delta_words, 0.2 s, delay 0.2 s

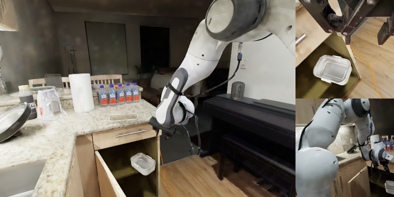R 70 434 773, -13 93 33, 87 27 -42, 52. Camera 356, -1 25 97, 100 3 0

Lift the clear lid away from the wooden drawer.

R up 120 away 8 tipaway 2 ccw 14 tipright 5 open 1
